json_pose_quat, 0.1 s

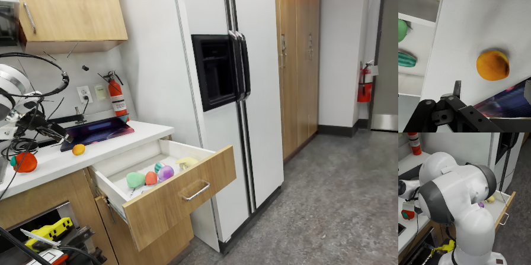R 281 500 283, 56 20 -81, -33 94 0, 78. Camera 185 -437 458, 62 73 -29, 72 -68 -15
{"arm": {"position": [0.281, 0.500, 0.283], "rotation": [0.305, -0.160, 0.937, 0.054], "gripper": 0.078}}

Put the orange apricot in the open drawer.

{"arm": {"position": [0.282, 0.502, 0.281], "rotation": [0.303, -0.161, 0.938, 0.054]}}
